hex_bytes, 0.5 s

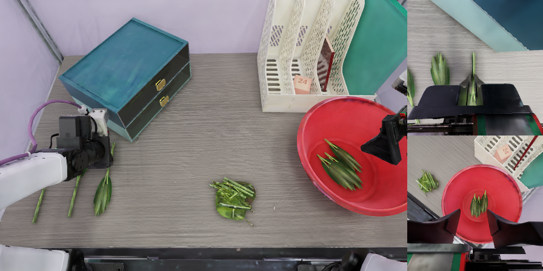R 371 492 279, -47 68 56, 77 1 63, 71. L -296 689 327, 1 81 58, 100 -2 1, 7. Camera 707, -1 86 50, 100 2 0

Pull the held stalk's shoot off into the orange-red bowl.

85F7048357F185D7A72909107FF66980B89872EFA4
